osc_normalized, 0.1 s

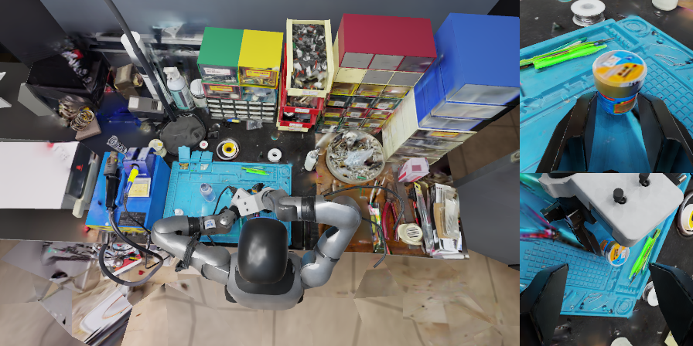R 222 31 132, 28 34 -90, 85 35 39, 59. L 264 47 31, 74 -54 -40, -58 -82 3, 29. Camera -30 11 1007, 36 2 -93, 5 -100 0

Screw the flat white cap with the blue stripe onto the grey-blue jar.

[0.000, 0.000, 0.000, 0.000, 0.000, 0.000, -0.47, -0.001, -0.005, -0.036, -0.002, 0.006, 0.007, 0.64]
